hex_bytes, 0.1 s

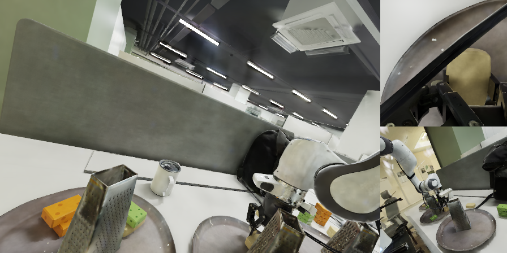R 346 324 387, 1 100 -4, 49 -3 -87, 50. Camera 346, 6 16 99, 93 -36 0

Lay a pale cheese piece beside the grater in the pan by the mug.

8008008007FC8117FFE1B
